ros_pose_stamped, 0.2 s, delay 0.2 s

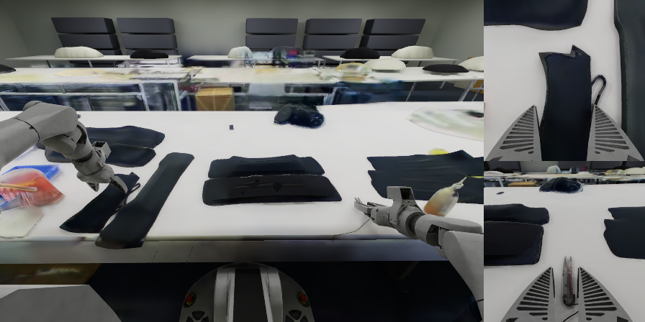R 312 -456 20, 84 -1 -55, -1 -100 -1, 43. L 380 558 40, 36 16 -92, 6 -99 -15, 99. Base. Camera -235 25 576, 84 -1 -54, -1 -100 0
right_pose: {position: {x: 0.3121, y: -0.4556, z: 0.0196}, orientation: {x: 0.879, y: -0.008, z: 0.476, w: 0.000}}
right_gripper: {position: 0.0434}
left_pose: {position: {x: 0.3802, y: 0.5576, z: 0.0403}, orientation: {x: -0.979, y: -0.015, z: -0.187, w: 0.080}}
left_gripper: {position: 0.0991}
base: {forward: 0.0000, left: 0.0000, turn_left: 0.000}

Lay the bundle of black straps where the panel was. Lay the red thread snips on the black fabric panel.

right_pose: {position: {x: 0.3133, y: -0.4561, z: 0.0175}, orientation: {x: 0.880, y: -0.008, z: 0.476, w: 0.000}}
right_gripper: {position: 0.0446}
left_pose: {position: {x: 0.3807, y: 0.5575, z: 0.0247}, orientation: {x: -0.979, y: -0.014, z: -0.186, w: 0.080}}
left_gripper: {position: 0.1013}
base: {forward: -0.0002, left: -0.0002, turn_left: 0.000}
